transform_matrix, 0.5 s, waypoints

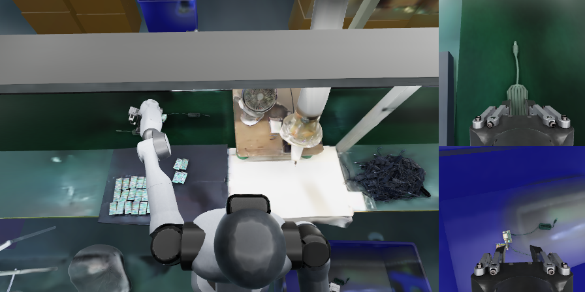R -204 -536 424, 17 -29 -94, -28 -93 24, 43. L 665 554 764, 8 52 -85, 99 -13 2, 24. Camera -37 57 1927, 45 0 -89, -2 -100 -1
right matrix: 0.943 -0.285 0.172 -0.204 -0.227 -0.929 -0.294 -0.536 0.243 0.238 -0.940 0.424; gripper: 0.043
left matrix: 0.098 0.992 0.081 0.665 0.844 -0.126 0.521 0.554 0.527 0.017 -0.850 0.764; gripper: 0.024

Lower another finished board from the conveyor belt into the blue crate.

right matrix: 0.942 -0.287 0.174 -0.204 -0.229 -0.928 -0.294 -0.537 0.246 0.237 -0.940 0.424; gripper: 0.044
left matrix: 0.096 0.991 0.093 0.666 0.841 -0.131 0.524 0.551 0.532 0.027 -0.846 0.763; gripper: 0.000
